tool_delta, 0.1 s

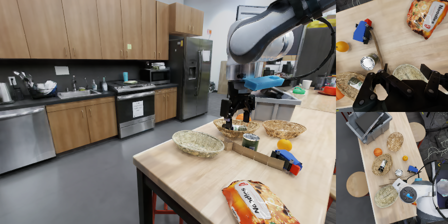R 257 231 546, 9 99 -6, -88 5 -48, 89. Camera 403, 0 32 95, 100 -1 0

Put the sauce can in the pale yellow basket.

R481426539499494487500
